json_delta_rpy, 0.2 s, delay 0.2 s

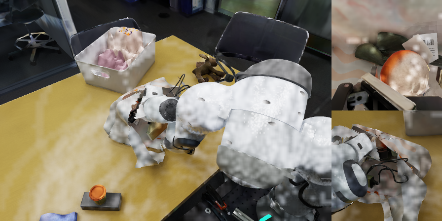R 612 243 65, 76 3 -64, -18 97 -16, 87. Camera -21 495 746, 59 -38 -71, -55 -84 0

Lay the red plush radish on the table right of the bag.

{"arm": {"position": {"x": 1.3, "y": -0.2, "z": -0.4}}}
